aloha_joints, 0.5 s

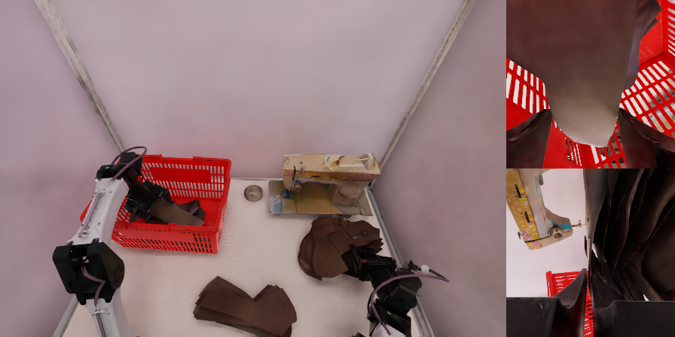R joints -35 41 14 9 -30 78, 277 -359 154, 96 -6 -28, -28 -3 -96, 2. L joints 3 117 119 -75 7 -58, 434 289 181, 28 -8 -96, 84 -47 28, 61. Camera -68 -22 878, 71 -2 -71, -3 -100 0
[0.058, 2.050, 2.081, -1.306, 0.122, -1.013, 0.71, -0.605, 0.715, 0.240, 0.164, -0.523, 1.361, 0.02]

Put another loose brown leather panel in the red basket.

[0.036, 2.118, 1.974, -1.274, 0.016, -1.133, 0.54, -0.616, 0.702, 0.249, 0.162, -0.554, 1.341, 0.00]
